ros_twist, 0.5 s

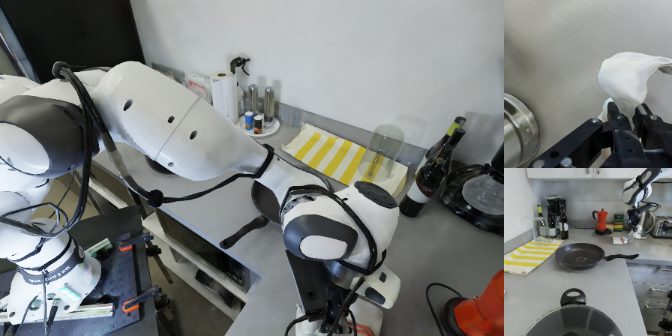R 537 -412 144, -21 -17 -96, 30 93 -23, 7. Camera 318 -521 770, 31 68 -67, 91 -42 0

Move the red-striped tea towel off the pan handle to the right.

twist: {linear: {x: 0.000, y: 0.001, z: 0.000}, angular: {x: 0.00, y: -0.01, z: -0.01}}
gripper: {position: 0.047}
